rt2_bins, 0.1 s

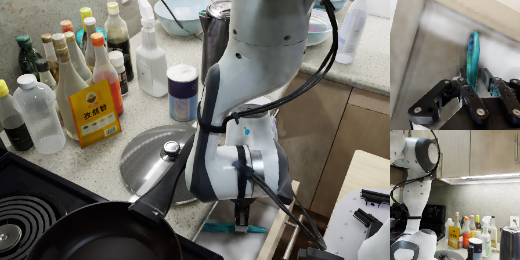R 319 -9 -104, -7 6 -100, -41 91 8, 32. Camera 166 477 669, 37 -64 -68, -86 -50 0

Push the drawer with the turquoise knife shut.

0 128 128 128 128 128 128 161
